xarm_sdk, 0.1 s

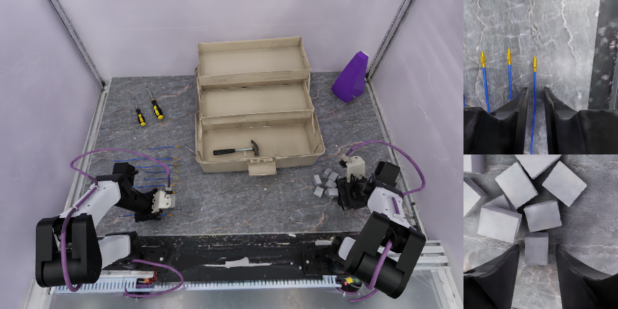R 204 -365 20, 50 18 -85, 32 -95 -1, 42. L 140 246 18, 2 -59 -81, -100 -6 1, 16. Camera -166 -18 943, 50 3 -86, 2 -100 -2
right.set_servo_cartesian([204.1, -365.0, 19.8, -179.3, -31.9, 18.1])
right.set_gripper_position(403)
left.set_servo_cartesian([139.7, 246.2, 17.8, 179.0, -36.2, -86.1])
left.set_gripper_position(153)

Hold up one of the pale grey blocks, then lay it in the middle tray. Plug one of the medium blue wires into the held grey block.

right.set_servo_cartesian([204.0, -364.9, 19.6, -179.2, -31.7, 18.2])
right.set_gripper_position(349)
left.set_servo_cartesian([139.5, 246.9, 11.8, 178.7, -35.8, -86.6])
left.set_gripper_position(125)
